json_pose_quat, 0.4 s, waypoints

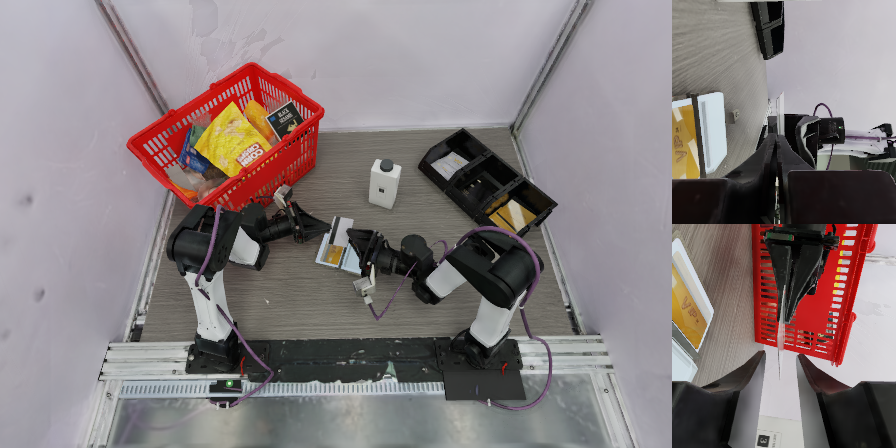R 277 -4 111, 36 93 -13, 5 12 99, 28. L 316 62 106, 36 -93 -6, 0 -7 100, 0. Camera -171 10 952, 50 2 -86, -1 -100 -3
{"right": {"position": [0.277, -0.004, 0.111], "rotation": [0.121, 0.137, 0.738, 0.649], "gripper": 0.028}, "left": {"position": [0.316, 0.062, 0.106], "rotation": [0.672, 0.719, 0.122, 0.133], "gripper": 0.000}}

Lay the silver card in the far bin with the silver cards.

{"right": {"position": [0.280, 0.005, 0.109], "rotation": [0.122, 0.137, 0.737, 0.651]}, "left": {"rotation": [0.672, 0.718, 0.122, 0.132]}}
